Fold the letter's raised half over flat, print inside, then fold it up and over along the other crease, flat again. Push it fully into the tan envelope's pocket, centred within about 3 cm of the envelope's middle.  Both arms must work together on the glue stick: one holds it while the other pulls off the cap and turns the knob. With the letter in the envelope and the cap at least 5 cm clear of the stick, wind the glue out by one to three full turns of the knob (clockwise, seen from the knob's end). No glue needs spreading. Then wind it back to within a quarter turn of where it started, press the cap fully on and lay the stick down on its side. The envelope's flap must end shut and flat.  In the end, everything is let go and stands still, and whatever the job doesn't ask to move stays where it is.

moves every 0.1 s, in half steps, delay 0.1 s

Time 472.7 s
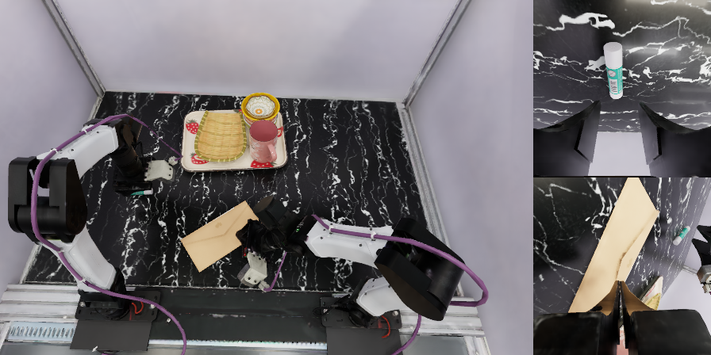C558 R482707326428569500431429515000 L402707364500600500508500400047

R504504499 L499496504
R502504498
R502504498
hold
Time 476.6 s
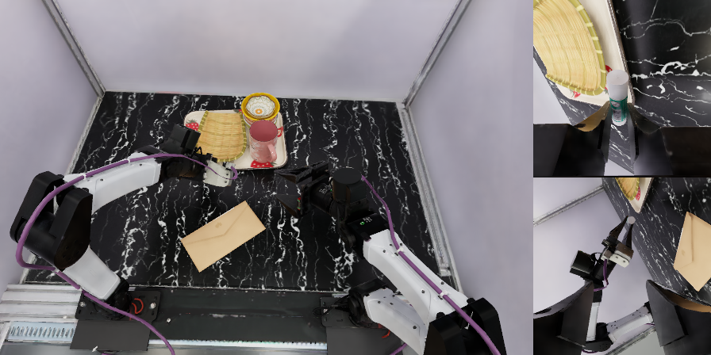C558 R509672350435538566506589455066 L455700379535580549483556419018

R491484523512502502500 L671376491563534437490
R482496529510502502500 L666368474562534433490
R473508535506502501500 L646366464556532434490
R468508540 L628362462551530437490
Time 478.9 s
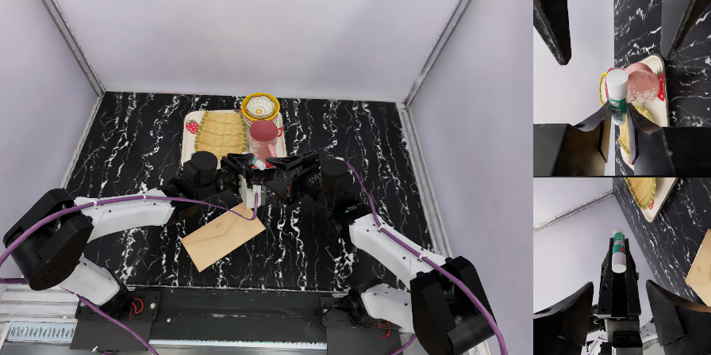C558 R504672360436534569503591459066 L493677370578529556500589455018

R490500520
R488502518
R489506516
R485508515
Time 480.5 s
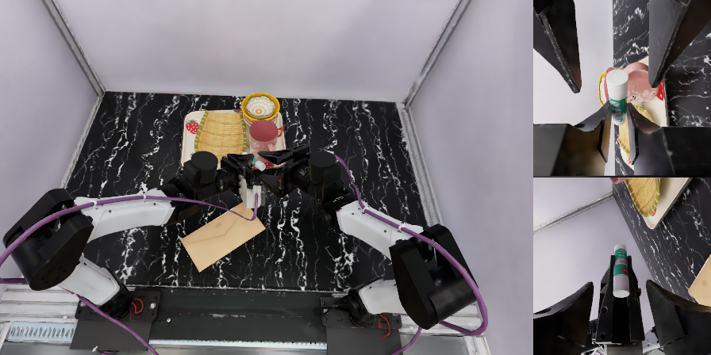C558 R499675366436533569504591460066 L493678370577529556499589454018

R502500498500502500460
R500500498500500500460
R500500498500500500473
R500500498500500500477
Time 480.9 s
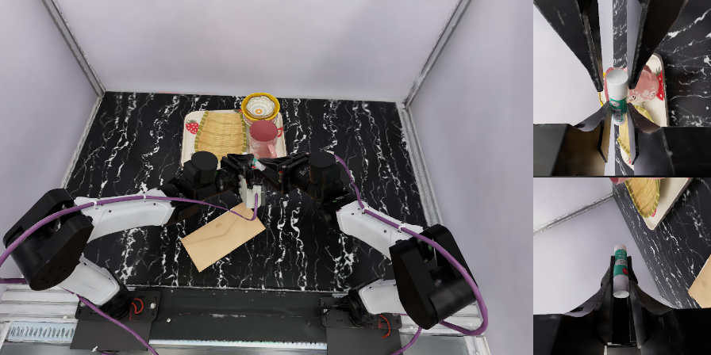C558 R499676366437534570504591460021 L493678370577529556499589455018

R500498498500500500483
R500498498500500500483
R500498498500500500483
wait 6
R502492490502496502490 L460530519494482509490
R505482483503494505490 L417556539490464520490
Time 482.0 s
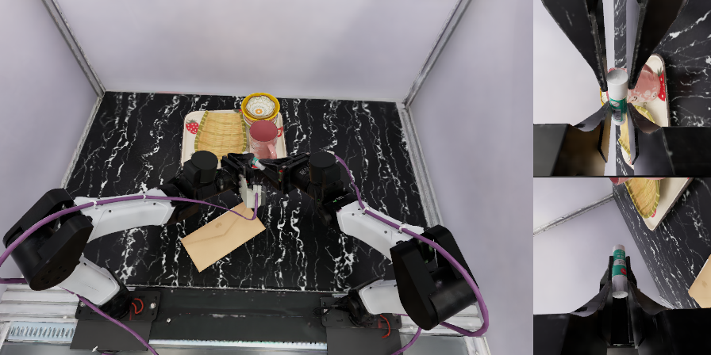C558 R499675366437534570504591460019 L493677370578529556499589455018

R509474477505494505490 L379584556486448530490
R508466471507490507490 L344610569482432541490
R519464457505490507490 L346612569480432541490
R529460447505488507490 L358608558480438539490
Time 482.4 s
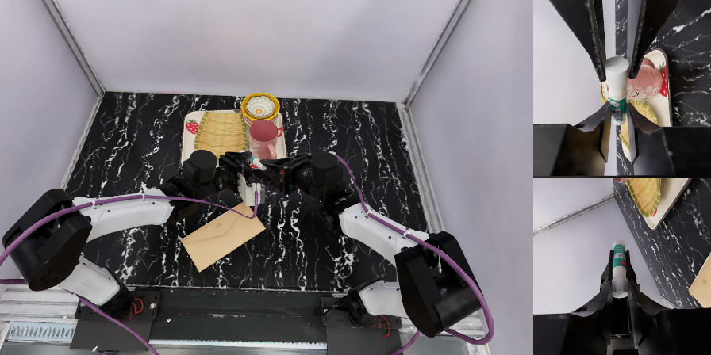C558 R500670363435529570502593463019 L482681378564535568501588453019

R528490461498494502490 L426576512485470524490
R522530480489498496490 L471546490491488513490
R510554492483498493490 L484536491492494509490
R507560497482498490490 L486534489493496507490
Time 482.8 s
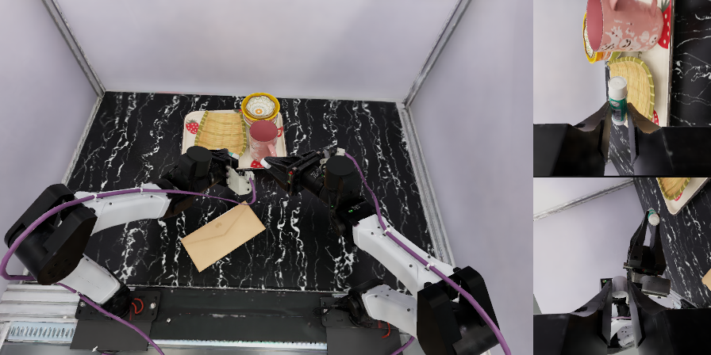C558 R503662359432522570499595469019 L474687380553542574500587450019

R506554499485498491490 L490530490493498505490
R506548501485498493490 L496524491495498503490
R506542501489500494490 L501512496
R506530501493500495490
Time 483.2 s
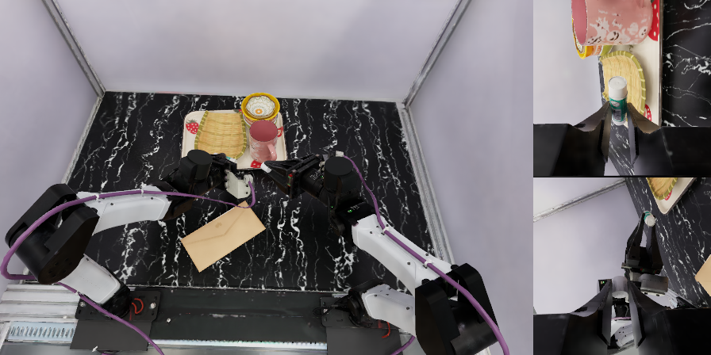C558 R503666358432527569501594465019 L472691379550546573498585448018

R502512498
L500496502
R500496502 L500496502
R500496502 L500496502
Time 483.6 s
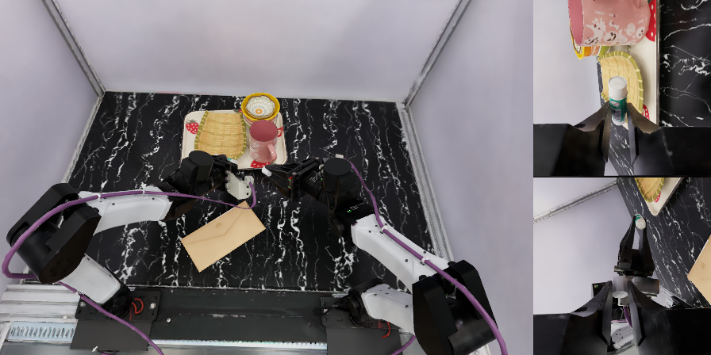C558 R503669358433530568503593462019 L472691379550547573498585447018

R500496502 L500496502
R500496502 L500496502
R500496502 L500496502
R500496502 L500496502
R500496502 L500496502
R500496502 L500496502
R500496502 L500496502
R495512503505494483490 L502492502493494486490
R491530504513488464490 L501490504485490475490
R487560506522470431490 L505484505469480451490
R483576505533456405490 L509476504456474432490
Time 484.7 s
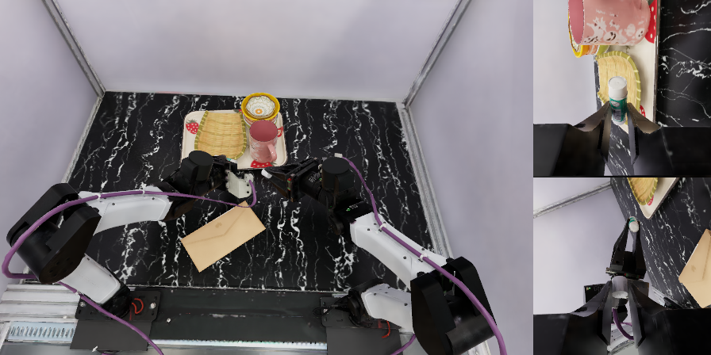C558 R503673358434535566513593464018 L472692378550547573505583444019

R490586500538440389490 L515468505447468420490
R496598487540430380490 L522460504442466411490
R513604476538418379490 L529458500441466409490
R526602471534410380490 L529460496437466408490
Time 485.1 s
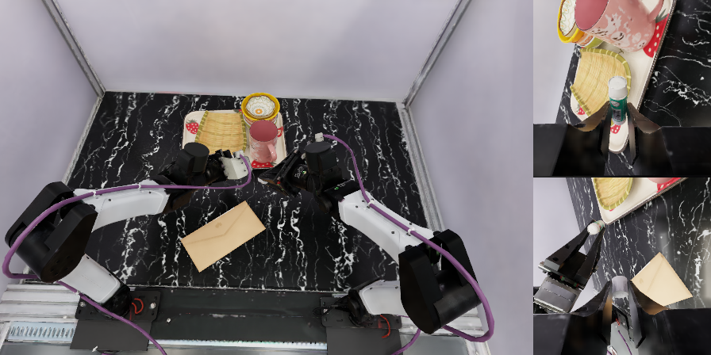C558 R500686360440559555567574494018 L473691380554545571545556430019

R539594467531402384490 L530462494435466408490
R545584466528394389490 L532460494433468407490
R550572465523386396490 L532462494432468409490
R554562466518380400490 L533464496430470409490
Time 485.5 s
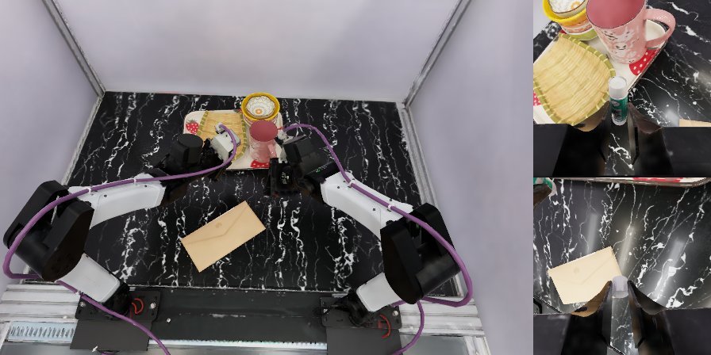C558 R504699357454580539587530540018 L475689379559542569573509432019

R553550468512374407490 L535462497430470411490
R553542468507370412490 L535460499428472410490
R551532469500366418490 L534454505428472412490
R551526471495362424490 L531448508428474412490
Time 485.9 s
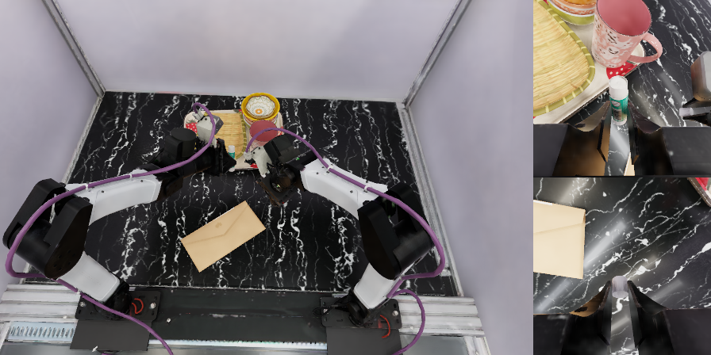C558 R509706355470592524561499580019 L478688378563541566578464448019

R544522472487366432490 L528440512428474412490
R542520474484370438490 L526438511428474412490
R533526476483400452490 L522438513425476414490
R527534479487428465490 L519436516425476416490
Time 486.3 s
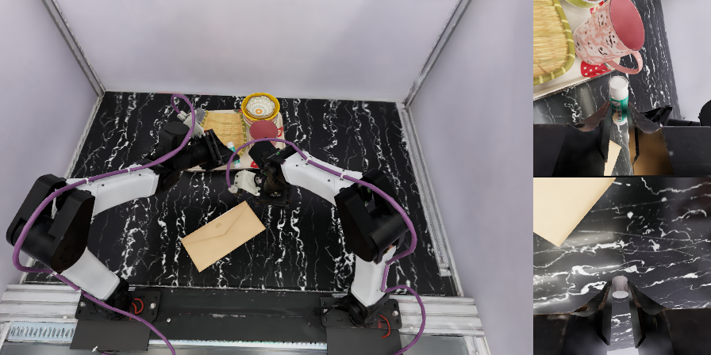C558 R513712354491599507496493600019 L480683379568538563557419487019

R520530482490458478490 L512436521425478416490
R513524484493476486490 L507434524425478418490
R512516482494488489490 L504438523430482423490
R510512480494492491490 L502440523436486430490
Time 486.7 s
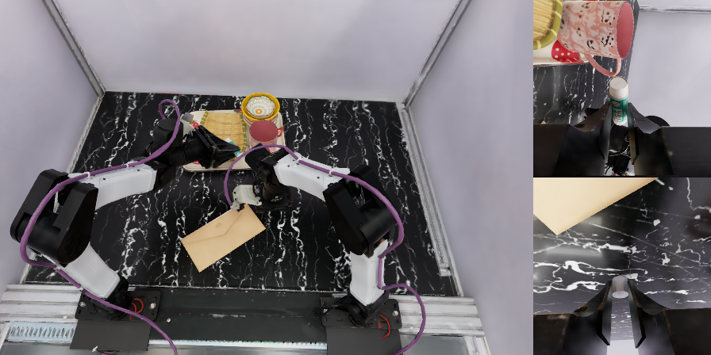C558 R514715354496600504480495598019 L480680381572535560528406522019

R513510478494496491490 L505448517457492451490
R511508478494496491490 L506454513476498467490
R511508478494498491490 L509462508492502480490
R511506478494498491490 L507468507498504487490
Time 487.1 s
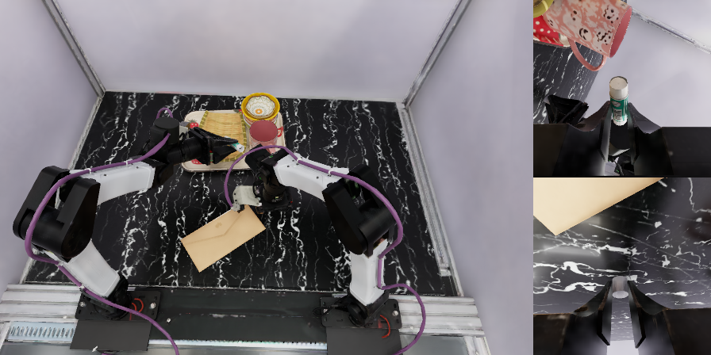C558 R514716354497600504478495597019 L479676383575532557503411546019

R510506480493498493490 L504472509504504493490
R509504484495498493490 L505476507503504496490
R511494488495500495531 L503480507505504497490
R508484491497500495531 L501488504
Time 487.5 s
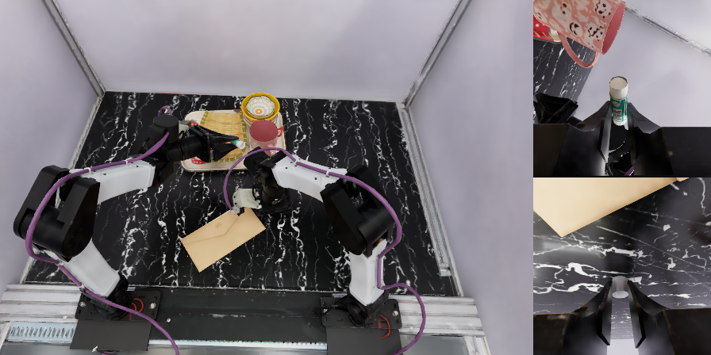C558 R514717352499600503477497597020 L480672384577529557500411545019

R503458496502504502528
R495432503507508507500 L500504500
R476404520526528532500
R456378538546548554500
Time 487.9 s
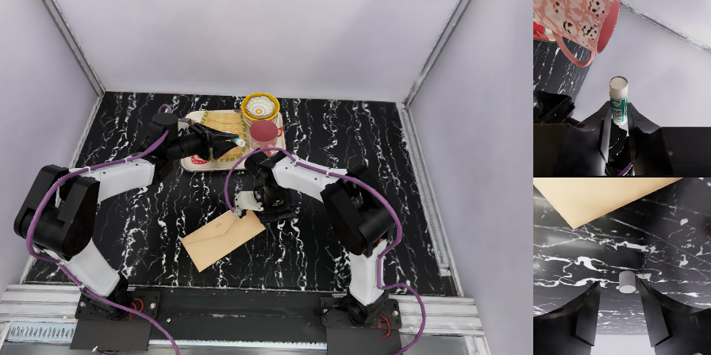C558 R516716350501600500478500597049 L480672384577529556500411545019

R439358551561566581500 L503502496
R433358552566576599500 L507502493
R429360551561576614500 L526506473
R427356551557574625500 L544510454
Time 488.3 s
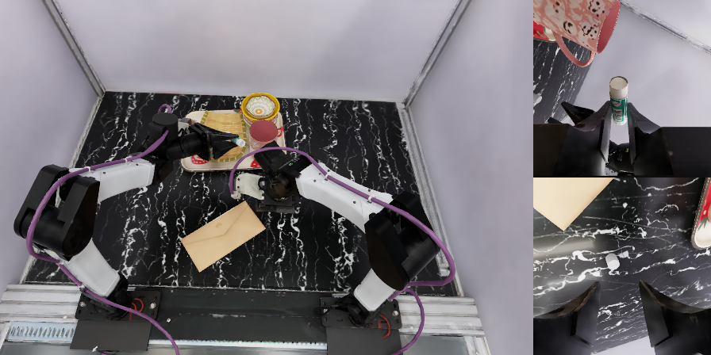C558 R512697353473591533512470594049 L480672384577529556500411545019

R432342546553564635500 L560516432
R437324541551556643500 L570520416
R448336537543542623500 L560508422500494500490
R455352532537528601500 L547496438505490497490
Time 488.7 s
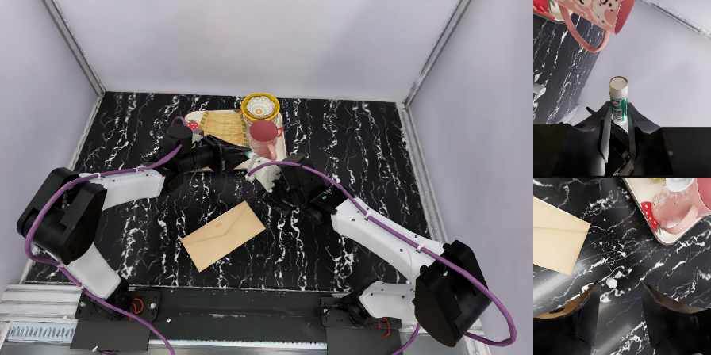C558 R507684353446559561555470578049 L492677373579532552504412547019

R463384531527516571500 L523490464505488497490
R474416527519510547500 L508492481505488497490
R481432523514506531500 L495492493502488498490
R486440520513504525500 L493492495502490498490
